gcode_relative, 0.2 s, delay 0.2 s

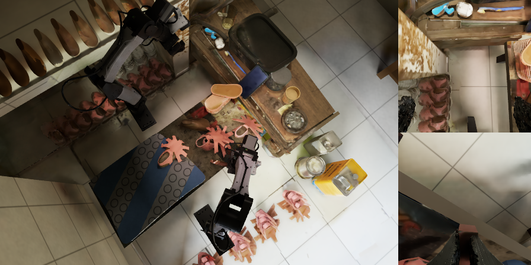R 221 -139 36, -14 8 -99, -71 -70 4, 10. L 270 379 318, 47 1 -88, 3 -100 0, 94. Camera 16 -180 1311, 13 19 -97, 84 -54 0

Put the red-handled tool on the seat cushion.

T1 G91 G1 X-36.7 Y13.3 Z22.1 A0.0 B-0.1 C2.8 S0.0
